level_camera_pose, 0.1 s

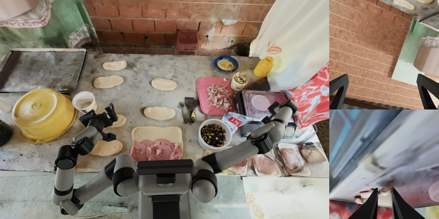R 704 971 554, 40 87 28, -57 0 82, 17. L -260 657 395, -4 34 94, -93 33 -16, 89. Camera 1102, 1 86 51, 100 -1 0
R676743388540587528443500582017 L435664349496534594407533484089

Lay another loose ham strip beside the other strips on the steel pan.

R676743388540587527443500582016
